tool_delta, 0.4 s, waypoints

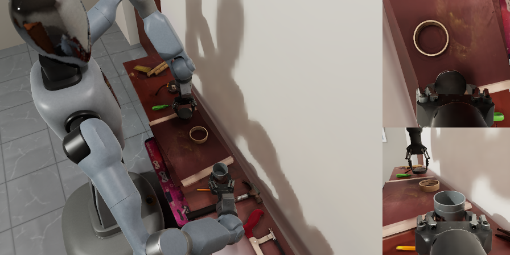R 119 1158 618, -5 35 94, 100 1 5, 66. L -37 1136 942, 1 100 0, -99 1 -17, 71. Camera 1201, 0 80 60, 100 0 0

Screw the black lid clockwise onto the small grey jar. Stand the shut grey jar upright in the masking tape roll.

R550465528501501499459 L500501489500500500459
